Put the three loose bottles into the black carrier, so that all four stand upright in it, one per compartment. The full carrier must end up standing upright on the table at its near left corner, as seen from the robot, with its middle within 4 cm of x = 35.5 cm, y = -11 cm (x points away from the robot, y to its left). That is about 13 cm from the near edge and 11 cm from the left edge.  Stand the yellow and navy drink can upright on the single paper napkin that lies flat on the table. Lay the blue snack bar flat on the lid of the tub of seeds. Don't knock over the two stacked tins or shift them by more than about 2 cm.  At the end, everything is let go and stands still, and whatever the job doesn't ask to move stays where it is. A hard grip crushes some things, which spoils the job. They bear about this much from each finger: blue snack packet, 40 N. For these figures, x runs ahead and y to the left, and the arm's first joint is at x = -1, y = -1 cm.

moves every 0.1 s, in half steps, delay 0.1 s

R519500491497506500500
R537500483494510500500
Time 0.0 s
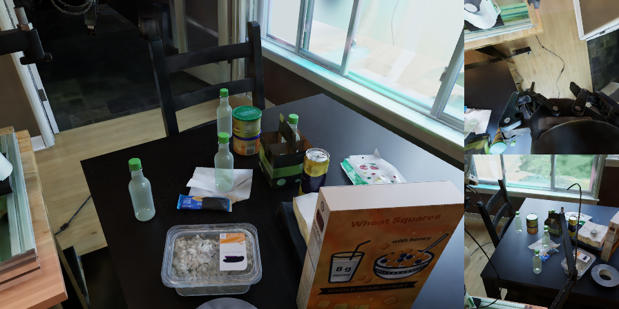C536 R399571500474594521480473594088e327476413

R575500462492522500495
R608498449487530499495
R640498435484538499493
R658498427482544500500
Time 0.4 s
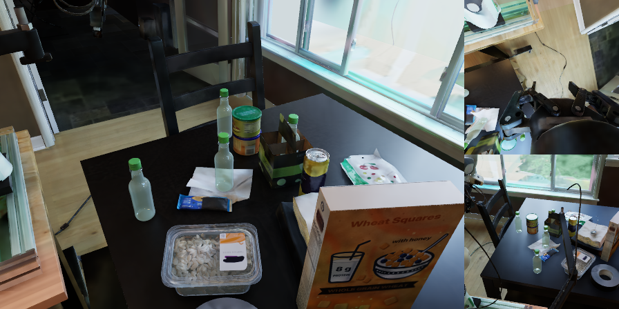C536 R411571494477595521491477597082e330476415

R668500425480548501493
R670500425479548502500
R670500425479548502493
R669500426479550502500
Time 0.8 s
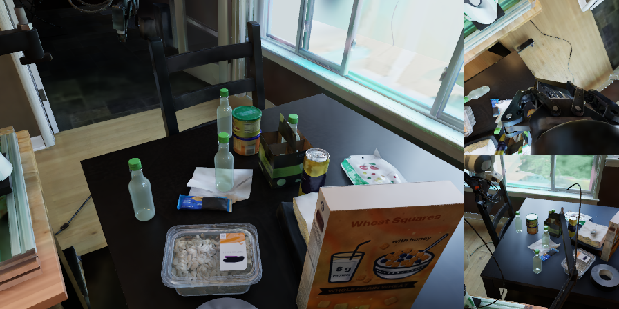C536 R435571482483597518514484598075e341476420

R669498426482550502492
R668498425482550502500
R669498424482550502493
R667498422482550502500
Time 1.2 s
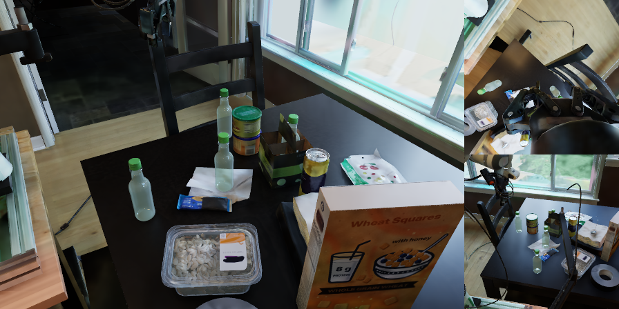C536 R456571472488598516535490593067e353477424

R667500422482550502492
R667502422485550502500
R667512422485550502493
R669522421485552502500
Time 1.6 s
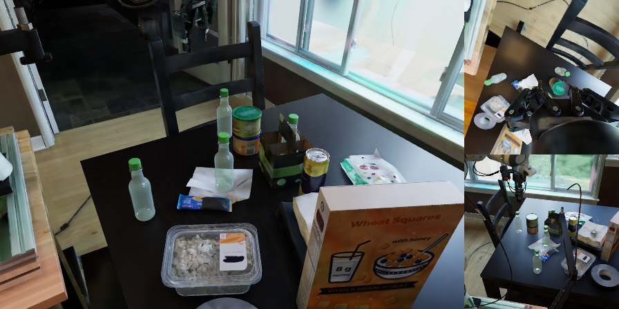C536 R480571460493599512557494582059e369482428

R667538422486552501492
R665552425486552501500
R659568428487552499493
R655578433487552499500
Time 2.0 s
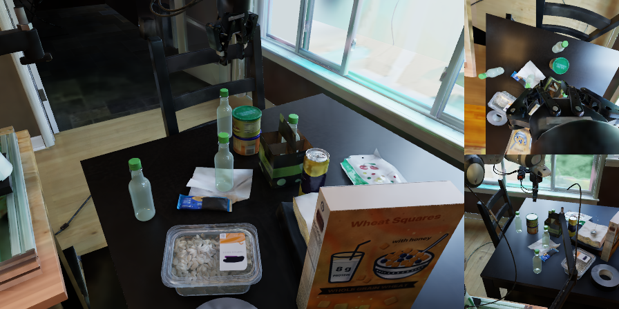C536 R503577448498600508576497565051e386493430

R653588436491552498492
R651594440493552496500
R633594451496546496495
R617592460497540497500
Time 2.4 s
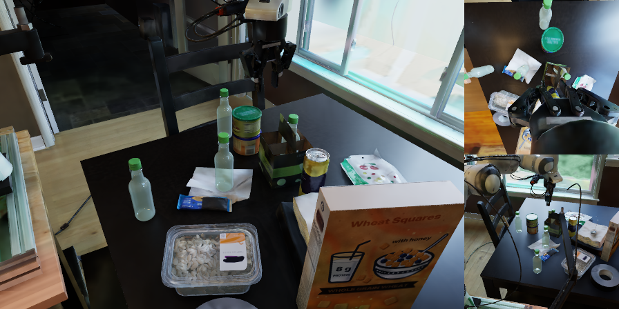C536 R526592435502600502591497541043e404511430

R581580479499526499500
R552566493500516500500
R527538503501508501500
R512512508503506500500
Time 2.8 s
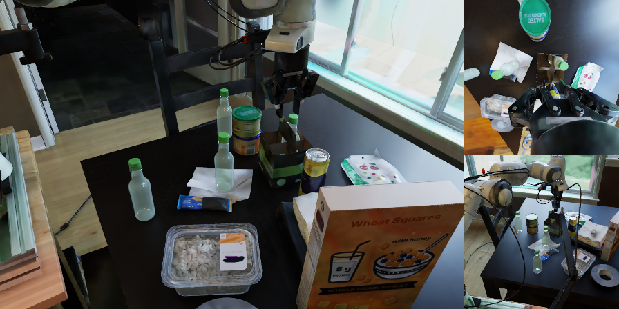C536 R535604432504600500595497532040e412526429

R505494507
R502488504
R499490504
R497492503
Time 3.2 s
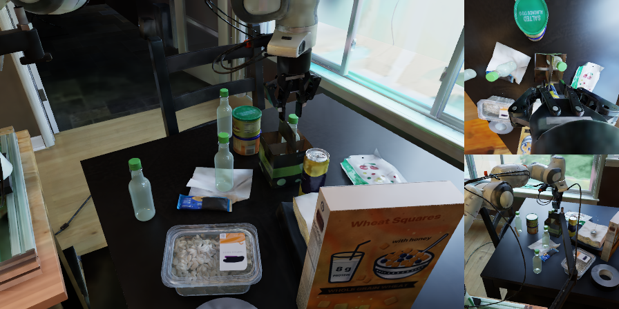C536 R536604432505600500595496531040e413529429

R496496502
R494498500
R496500502
hold
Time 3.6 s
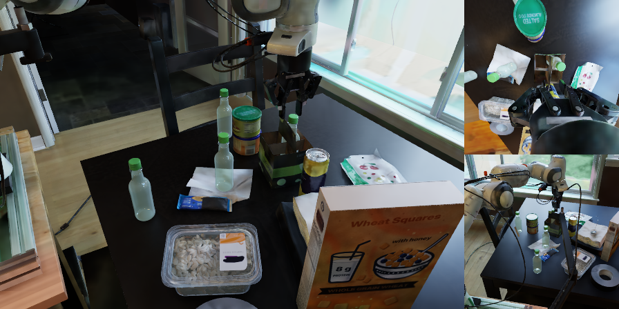C536 R536604433504600501595496530040e413529429

hold
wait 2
R501520501
R503538503499502501500
R504562504
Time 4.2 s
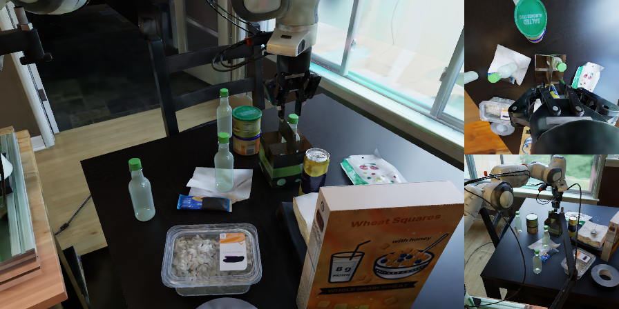C536 R535605433503600501596497529040e414530429

R507580504
R512582505
R514576505
R514550505500502494500
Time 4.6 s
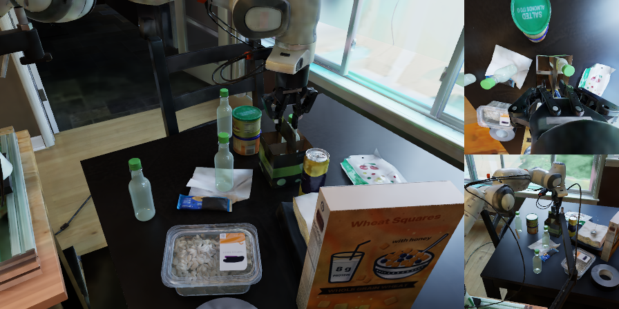C536 R535616432500600501596500529040e415533429

R514526505501502493500
R512508505501500493500
R512498505
R509498505501500496460
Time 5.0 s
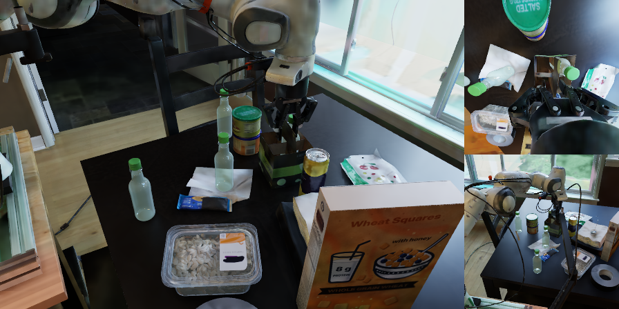C536 R535620433501600501596499528040e416535429

R507498504501500496460
R504500504500500497463
R502500504500500497473
R499500504500500500482
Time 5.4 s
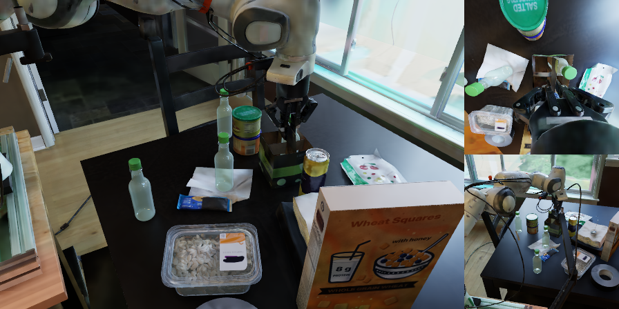C536 R537619433503600501596497528014e416535429

R496502502500500500491
R496500499
R496500499
R496480499
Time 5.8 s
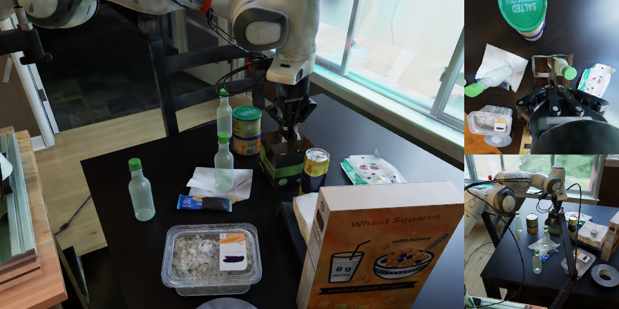C536 R537619433504600501596496528003e415535429

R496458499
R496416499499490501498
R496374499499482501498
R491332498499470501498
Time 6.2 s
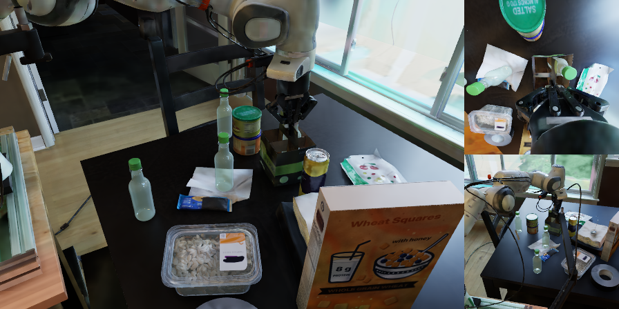C536 R537616434504600501596496529003e415533429

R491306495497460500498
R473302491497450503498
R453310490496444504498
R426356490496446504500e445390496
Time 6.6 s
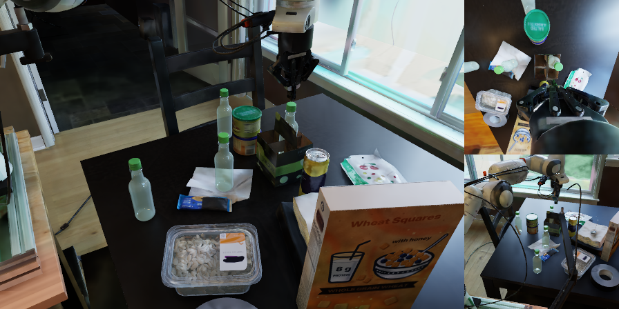C536 R535589435505600503589495546000e412526429

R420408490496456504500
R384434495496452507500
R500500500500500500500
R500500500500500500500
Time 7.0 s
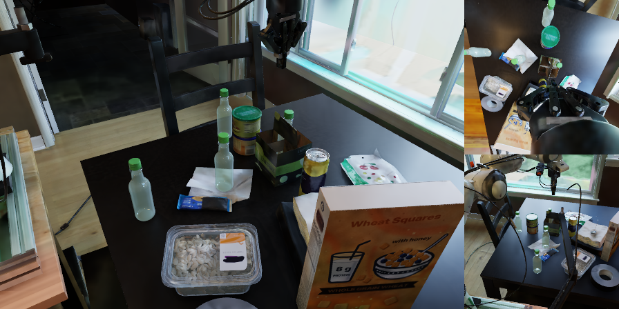C536 R527573436504600504577495563000e406513428

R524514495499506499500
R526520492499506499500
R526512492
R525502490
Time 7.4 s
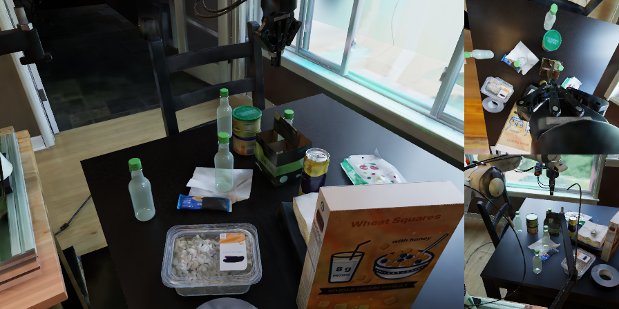C536 R525574437503600504578495563000e404510429

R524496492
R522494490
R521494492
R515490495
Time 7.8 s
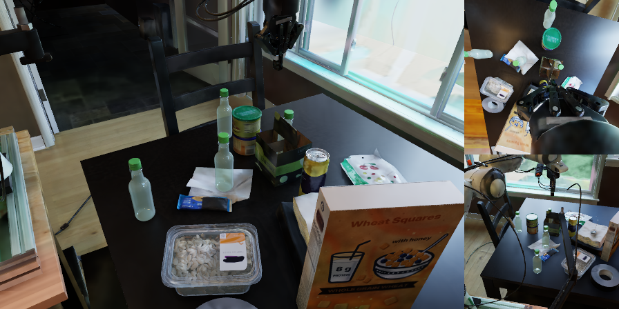C536 R527575435503600503578495562000e405512428

R510484501
R503482506
R497484506
R496490504
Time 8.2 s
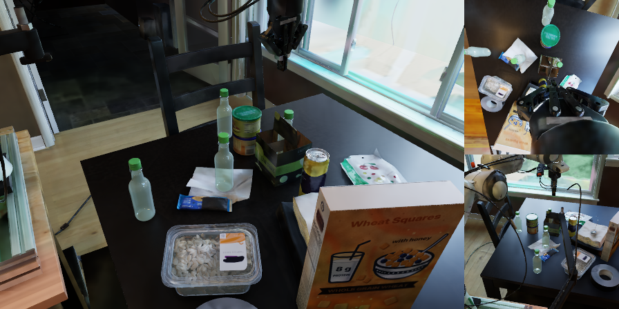C536 R529574435504600503578494562000e406514428

R496498502
R496502499
R496504499
R496504499
R514508499500504500514
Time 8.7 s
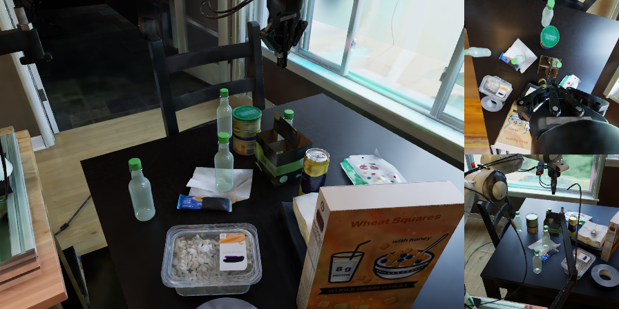C536 R529573436504600503578494562000e407515428

R531512498500506500506
R551538500499514499516
R571566502498520496509
R568608502498524496525
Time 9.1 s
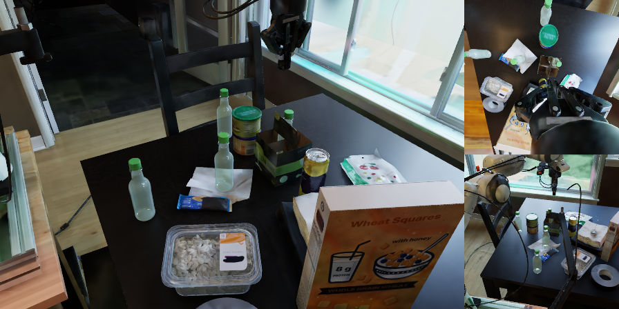C536 R531575435503600503581496558014e410521427

R560638503499526499516
R540640504497522500520
R530624506499518499513
R527588506500510494500
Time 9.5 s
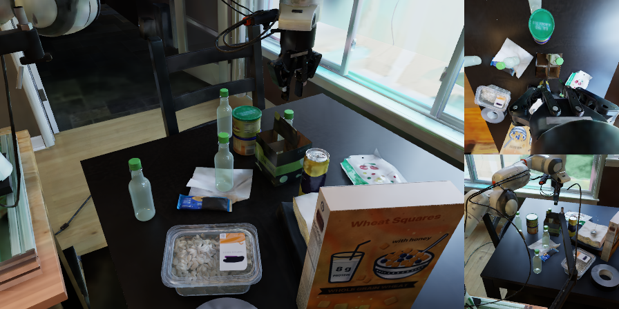C536 R536595435501600501588498548038e417538426

R524558506500506492500
R520526505500502492500e495478509
R514506505501502493500e493468507
R506496505
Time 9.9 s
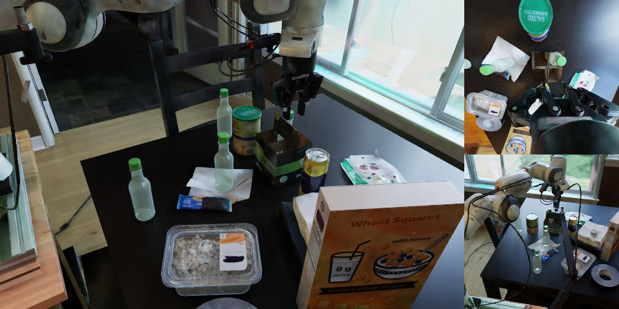C536 R539606435502600501589497545040e418545426

R502490507
R500490506
R500490506
R496496504
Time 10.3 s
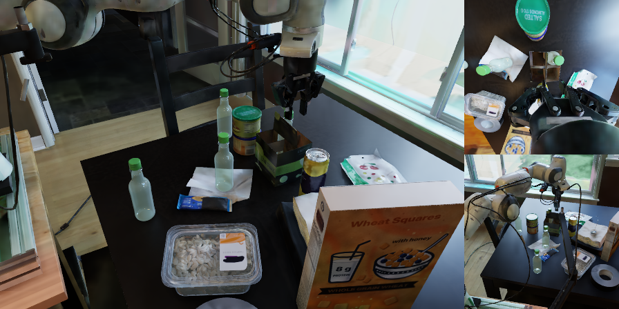C536 R540605435505600501589495545040e418543427

R490508502
R489518498
R491524495
R495518493
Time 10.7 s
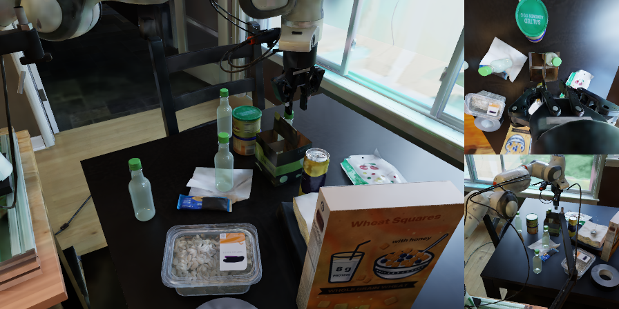C536 R540604436504600502589495544040e417540427

R500510494
R501500496
R504496496
R503496497
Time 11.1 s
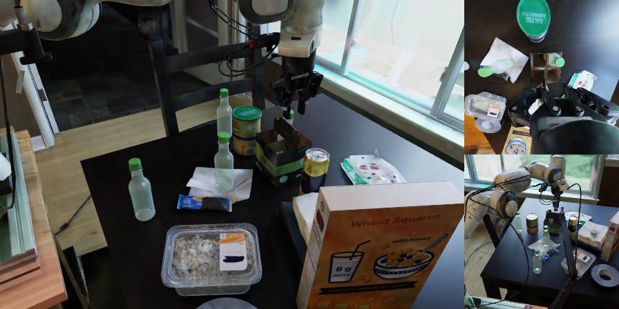C536 R539605436504600501590496544040e417540427

R503498497
R503498497
R503498497
R503498497
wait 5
R499504499
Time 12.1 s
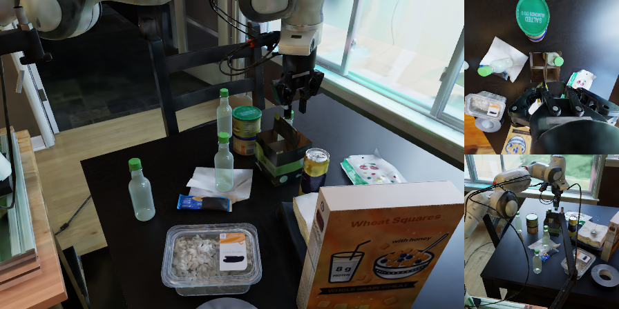C536 R540605436504600501590495544040e417539427

R499506499
R499506499
R499504499
hold
hold
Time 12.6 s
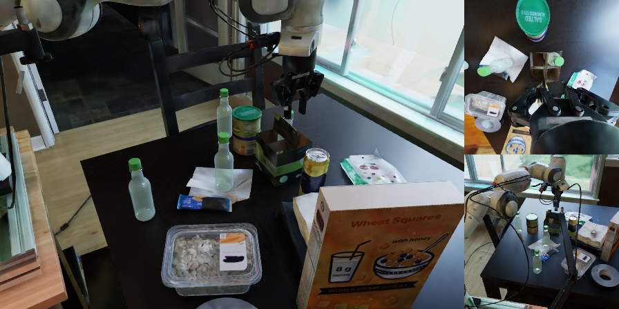C536 R539605436504600501590496544040e417540427

hold
hold
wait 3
R489514503501498501500
R478528507500496503500
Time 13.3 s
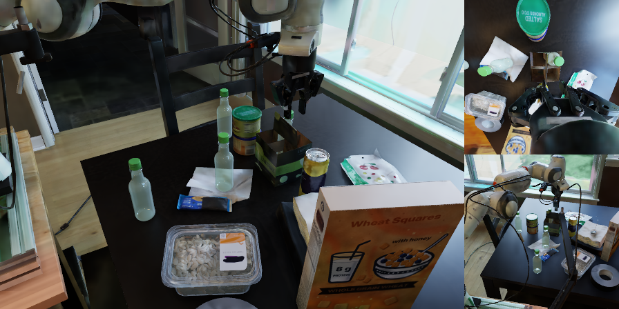C536 R539605436504600501589496545040e417540427

R475554507
R475570510501496501500
R478570510
R479562508
